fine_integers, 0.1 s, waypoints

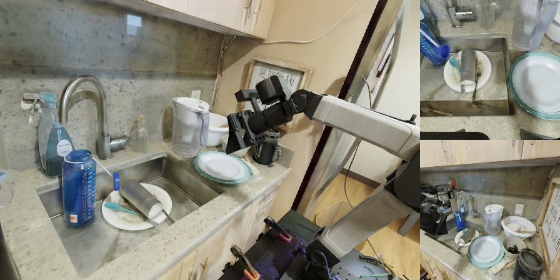R 334 3 230, 74 1 -67, 1 -100 -1, 74. Camera 25 521 502, 58 -71 -40, -71 -68 17
33385,347,23046,-28580,-17,-12662,7400

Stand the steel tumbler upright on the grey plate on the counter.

39431,1755,22075,-28600,-17,-12617,7400
